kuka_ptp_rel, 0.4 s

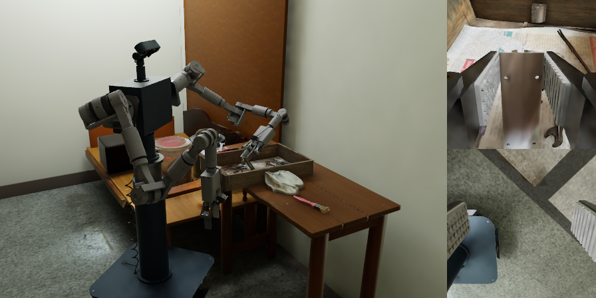R joints -61 80 120 -107 19 140 -4, 456 -418 97, 1 0 -100, 2 -100 0, 74. L joints 45 68 -67 -53 77 -98 -76, 378 254 90, -40 -71 -58, -84 53 -7, 31. Camera 929 -1619 846, -32 88 -34, 94 34 0

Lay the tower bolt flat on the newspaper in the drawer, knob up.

R: PTP_REL {A1 -0.19, A2 -0.76, A3 -0.58, A4 0.05, A5 1.64, A6 -0.26, A7 -2.56}
R: GRIP(50.2)
L: PTP_REL {A1 -0.02, A2 -0.38, A3 -0.17, A4 -0.54, A5 -0.27, A6 -0.27, A7 -0.49}
L: GRIP(20.6)
